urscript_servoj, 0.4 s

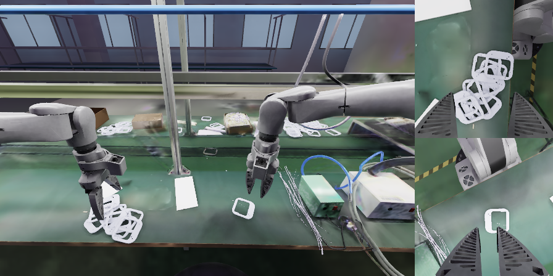R joints 30 -51 -112 -107 -1 11 74, 327 -164 129, 0 0 -100, 41 91 0, 37. L joints -28 81 112 -114 -4 33 -74, 301 383 106, 0 0 -100, -100 -1 0, 119. Base. Camera -117 24 627, 86 0 -51, 0 -100 0
servoj([0.5159, -0.8899, -1.9485, -1.8639, -0.0253, 0.1853, 1.2991]) # right
rq_move(176) # right
servoj([-0.4890, 1.4092, 1.9630, -1.9931, -0.0702, 0.5772, -1.2869]) # left
rq_move(2) # left
set_base([0.000, 0.000, 0.0000])

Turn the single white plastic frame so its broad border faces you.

servoj([0.5089, -0.8849, -1.9516, -1.8584, -0.0378, 0.1852, 1.2846]) # right
rq_move(174) # right
set_base([0.002, -0.001, 0.0000])
